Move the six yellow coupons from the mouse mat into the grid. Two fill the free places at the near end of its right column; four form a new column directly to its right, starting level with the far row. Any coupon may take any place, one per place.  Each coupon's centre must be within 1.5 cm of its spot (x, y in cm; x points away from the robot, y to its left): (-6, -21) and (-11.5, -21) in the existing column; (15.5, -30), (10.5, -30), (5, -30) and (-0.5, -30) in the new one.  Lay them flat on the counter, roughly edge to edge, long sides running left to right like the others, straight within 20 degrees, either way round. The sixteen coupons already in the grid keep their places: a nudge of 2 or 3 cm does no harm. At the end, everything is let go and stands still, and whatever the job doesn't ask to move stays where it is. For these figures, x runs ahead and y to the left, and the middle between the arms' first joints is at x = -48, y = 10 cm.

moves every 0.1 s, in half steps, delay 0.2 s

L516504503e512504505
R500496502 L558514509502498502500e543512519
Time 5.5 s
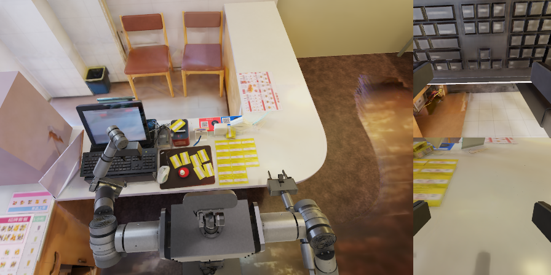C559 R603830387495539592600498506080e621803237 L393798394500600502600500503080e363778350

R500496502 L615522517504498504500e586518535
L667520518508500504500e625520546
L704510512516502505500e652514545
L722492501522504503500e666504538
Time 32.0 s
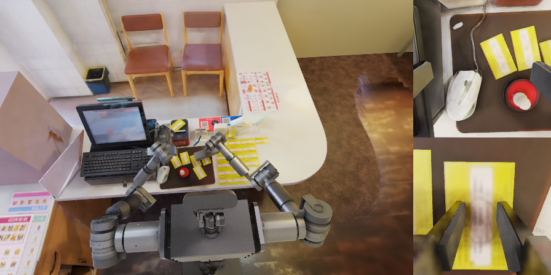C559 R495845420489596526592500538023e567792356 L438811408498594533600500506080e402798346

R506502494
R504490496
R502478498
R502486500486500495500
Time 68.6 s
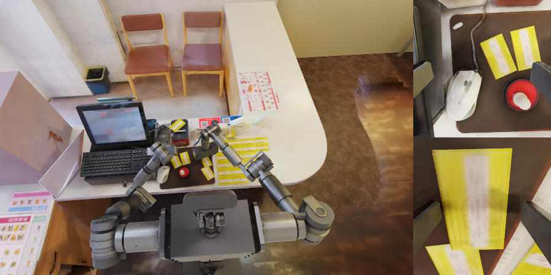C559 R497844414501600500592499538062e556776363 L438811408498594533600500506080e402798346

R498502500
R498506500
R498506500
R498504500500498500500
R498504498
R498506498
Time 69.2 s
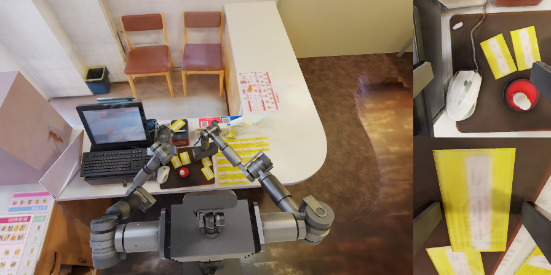C559 R497845414501600500592499539062e556776362 L438811408498594533600500506080e402798346

R498506500
R498504500498498500500
R498504498
R496504500e492506492
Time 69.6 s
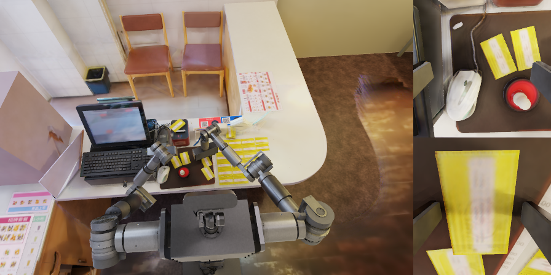C559 R496846414501600499592499540062e555776362 L438811408498594533600500506080e402798346

R496506500e493506490
R494504494
R498504498
R500504500
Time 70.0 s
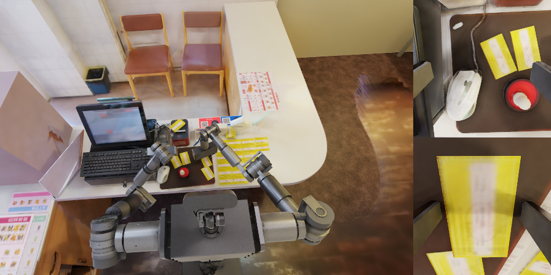C559 R496846415501600500592499540062e554775362 L438811408498594533600500506080e402798346

R500504500
R500506500
R500506500
R500500500
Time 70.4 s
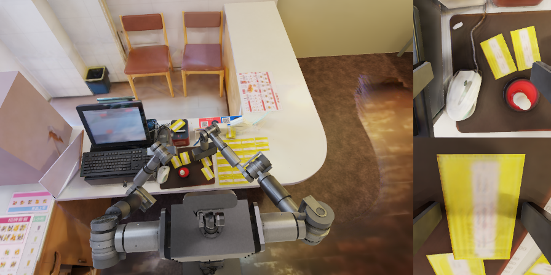C559 R496846415501600500592499540062e554775361 L438811408498594533600500506080e402798346

R500500500
hold
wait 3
R500502500500500500483
R500502500500500500483
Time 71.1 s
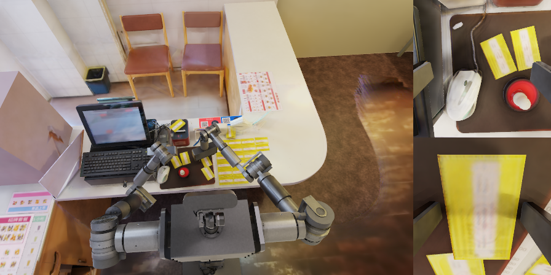C559 R496846415501600500592499540062e554775361 L438811408498594533600500506080e402798346

R500502500500500500494
R500502500500500500495
R500502500500500500495
R500476500500500500505
R500450500
R500442502
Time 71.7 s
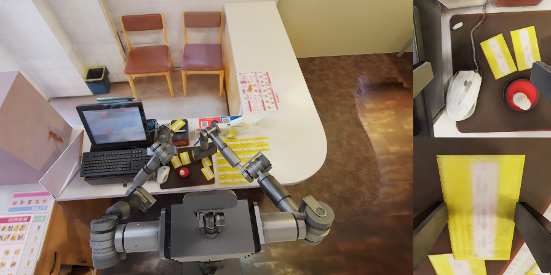C559 R495846414501600499591500540051e554775362 L438811408498594533600500506080e402798346

R500440504
R500466504
R498492504
hold
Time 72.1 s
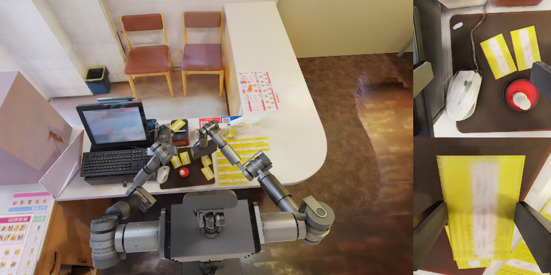C559 R495836413501600500591499541051e554773363 L438811408498594533600500506080e402798346

hold
R504498502500504500500e502502500
R515498509500516502500e512512499
R535498518500534506500e524524499
R558500528497550510500e538538496
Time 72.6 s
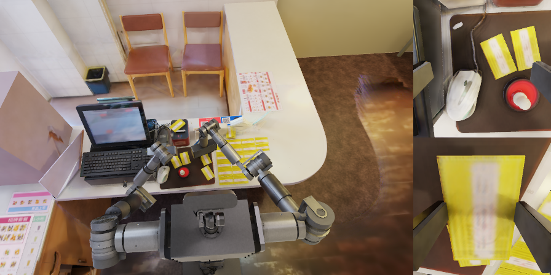C559 R496834415500600501593500536051e555774363 L438811408498594533600500506080e402798346

R584504537497562510500e546544495
R614508545495576510500e555550491
R645514549496588508500e563554488
R676522543496596506500e569556482
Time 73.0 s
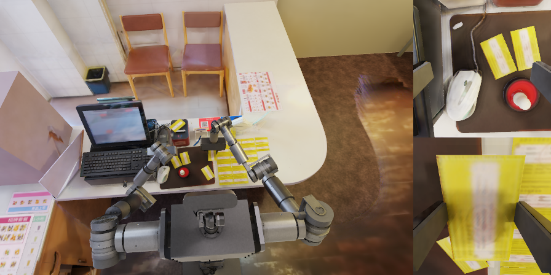C559 R513834423494600501599506489051e564782362 L438811408498594533600500506080e402798346

R701528530494600502500e571556478
R716532513492600500500e572552474
R717532497494596496500e570548472
R704532478494588494500e564542472
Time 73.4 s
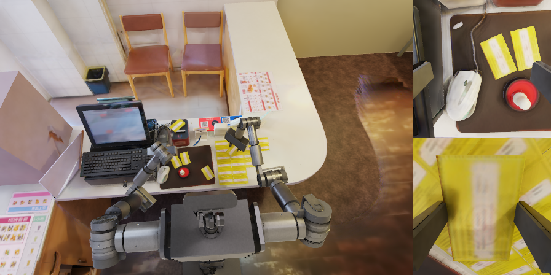C559 R554838430493600502564506423051e578792358 L438811408498594533600500506080e402798346

R676526469494574494500e554534473
R634520468496556494500e539522480
R577512479498532496500e523514487
R529504492498512500500e510504497
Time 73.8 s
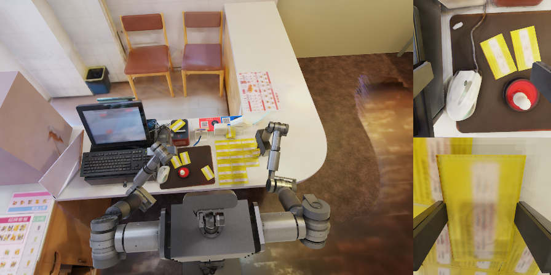C559 R592843425500600501512501401051e588799354 L438811408498594533600500506080e402798346

R506500498
hold
hold
hold
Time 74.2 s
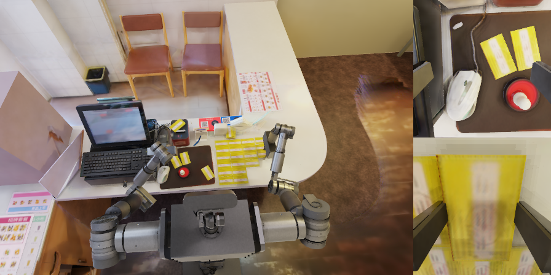C559 R595844424500600500507500400051e590801352 L438811408498594533600500506080e402798346

R500508500
R500516500
R500512500
R500504500500500500514
R500500500500500500512
hold
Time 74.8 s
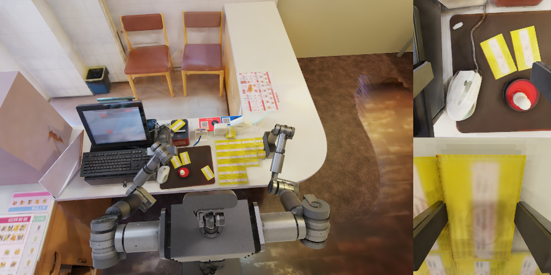C559 R596845424500600500507500400060e590801352 L438811408498594533600500506080e402798346

hold
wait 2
R498466500
R500430500
R500452504
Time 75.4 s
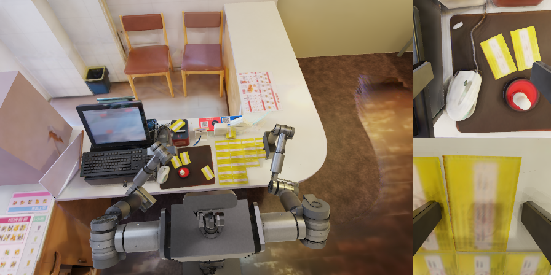C559 R595844422499600498506498400063e590800353 L438811408498594533600500506080e402798346

R502486506
hold
hold
hold
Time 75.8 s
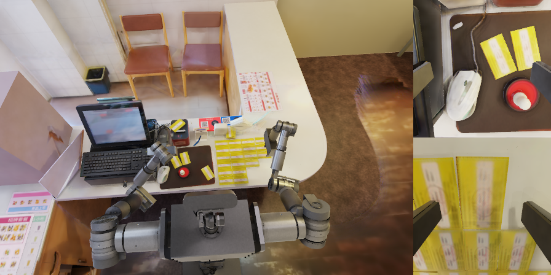C559 R595837424499600500506500400063e590798355 L438811408498594533600500506080e402798346

R488500501500492500500e496500500
R454500505502474500500e486500499
R407498508504454500500e474498498
R367500506504434500500e462496500
R338502496504416500500e452494497
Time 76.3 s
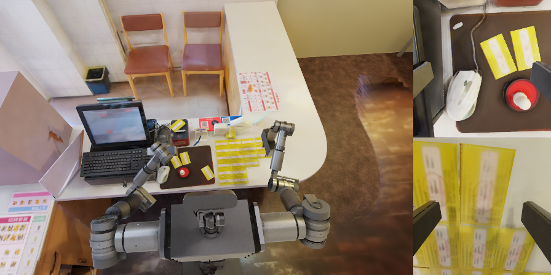C559 R590837424500600500520500402063e589798355 L438811408498594533600500506080e402798346

R315502483504406500500e444492497
R304504464504400500500e442490495
R307506444502396498500e442490493
R318512427502396496500e444488493
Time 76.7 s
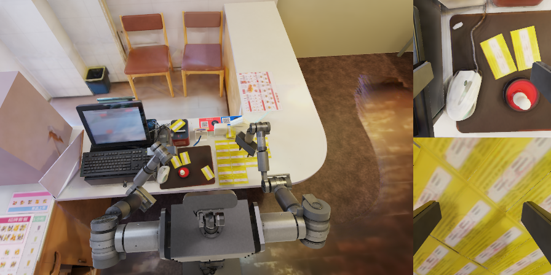C559 R548839421497600502582504443063e578797353 L438811408498594533600500506080e402798346

R337514418502402496500e448488491
R363516416500410494500e450488491
R387518419498422494500e456488491
R414518429498436496500e466490492
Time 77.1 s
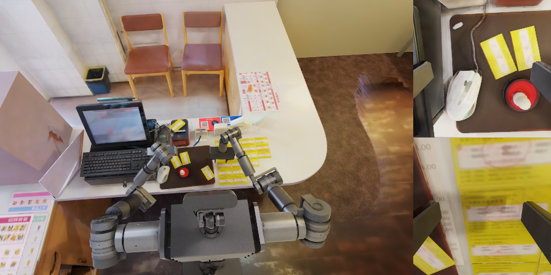C559 R513842404498600501599502516063e568795352 L438811408498594533600500506080e402798346

R441514446500452496500e476494495
R468508468500474496500e486496497
R489502487500492498500e494498500
hold
